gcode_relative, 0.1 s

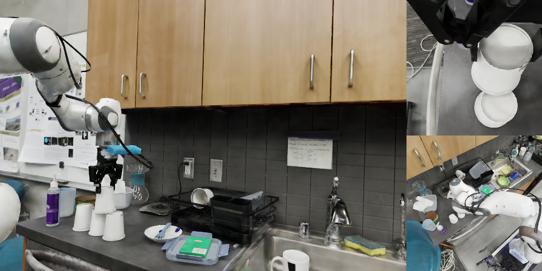R 565 197 167, -2 0 -100, 100 -8 -2, 62. Camera -173 -529 381, 91 41 1, 41 -91 3

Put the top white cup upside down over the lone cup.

G91 G1 X0.0 Y-0.1 Z-2.6
